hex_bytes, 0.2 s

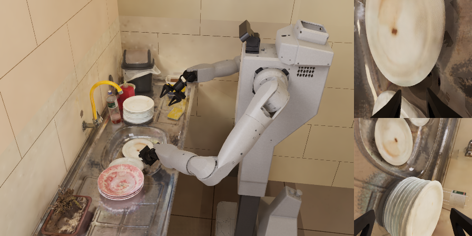R -70 1144 1865, -69 61 -39, -58 -79 -21, 88. L -204 1369 1585, -50 68 54, 61 72 -34, 29. Base. Head 0 44. Camera 1315, 0 56 83, 100 0 0

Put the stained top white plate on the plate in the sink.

80080080080080080000080D7FF806800800800AB3800800800800800
